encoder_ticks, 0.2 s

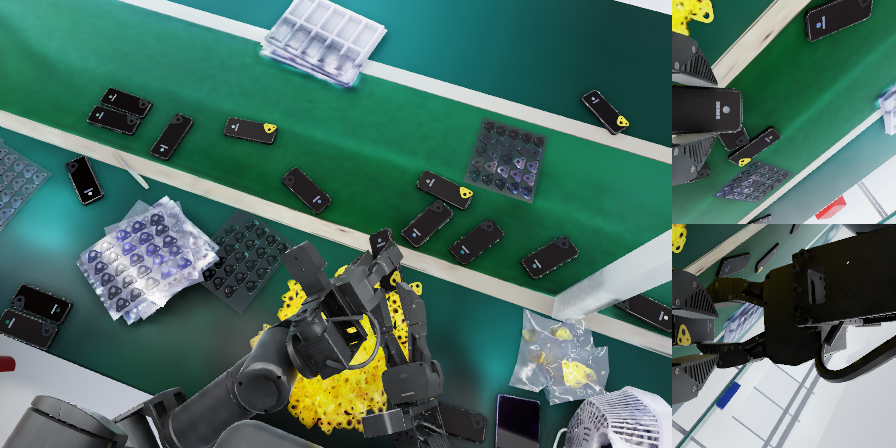R joints 24 -34 30 -122 26 -5 -13, 376 -29 129, 85 53 4, 40 -69 60, 36. L joints 3 9 -36 -128 66 8 71, 442 9 105, 75 -15 -64, 41 -66 63, 46. Camera 152 -13 950, 35 13 -93, 35 -94 0
2325,1665,2384,656,2344,1995,1897,36,2077,2150,1640,586,2799,2142,2857,46

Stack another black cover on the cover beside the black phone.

2318,1670,2387,658,2343,1999,1901,36,2063,2164,1626,584,2807,2127,2859,1
